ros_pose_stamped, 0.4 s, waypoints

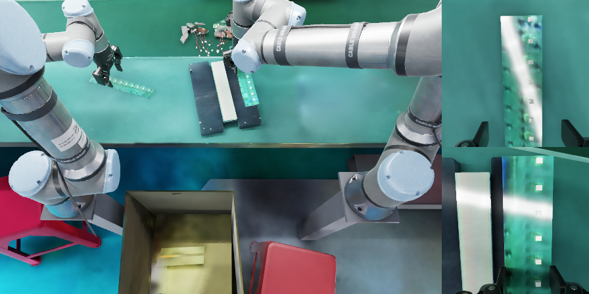R 420 -81 118, 0 -1 -100, 19 -98 1, 47. L 445 397 41, 0 0 -100, 95 -32 0, 76. Camera -240 -29 909, 42 2 -91, 1 -100 -2
right_pose: {position: {x: 0.4203, y: -0.0812, z: 0.1178}, orientation: {x: 0.995, y: 0.098, z: -0.002, w: 0.004}}
right_gripper: {position: 0.0474}
left_pose: {position: {x: 0.4445, y: 0.3969, z: 0.0413}, orientation: {x: -0.812, y: -0.584, z: 0.001, w: 0.002}}
left_gripper: {position: 0.0761}

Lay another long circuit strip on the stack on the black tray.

right_pose: {position: {x: 0.4074, y: -0.0219, z: 0.0864}, orientation: {x: 0.995, y: 0.098, z: -0.003, w: 0.008}}
right_gripper: {position: 0.0075}
left_pose: {position: {x: 0.4447, y: 0.3979, z: 0.0131}, orientation: {x: -0.811, y: -0.585, z: 0.001, w: 0.001}}
left_gripper: {position: 0.0769}
